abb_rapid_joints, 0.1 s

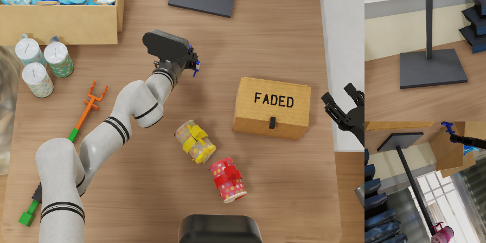R joints -16 65 -115 -103 24 -33 233, 398 -260 352, 86 51 -2, -46 80 38, 62. L joints -62 -106 131 47 -31 -30 -43, 605 46 138, 72 -26 -64, -34 -94 0, 20. Camera -6 51 1324, 34 0 -94, 1 -100 0
T_ROB_R: MoveAbsJ [-15.9,64.9,-115.4,-102.8,24.3,-33.4,233.3], vmax, fine, tool0;
T_ROB_R: g_MoveTo 61.7;
T_ROB_L: MoveAbsJ [-62.5,-105.5,130.8,47.1,-30.8,-30.3,-42.5], vmax, fine, tool0;
T_ROB_L: g_MoveTo 19.7;

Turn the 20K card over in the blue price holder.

T_ROB_R: g_MoveTo 61.9;
T_ROB_L: MoveAbsJ [-62.3,-107.2,130.9,44.3,-30.1,-28.0,-42.4], vmax, fine, tool0;
T_ROB_L: g_MoveTo 0.0;
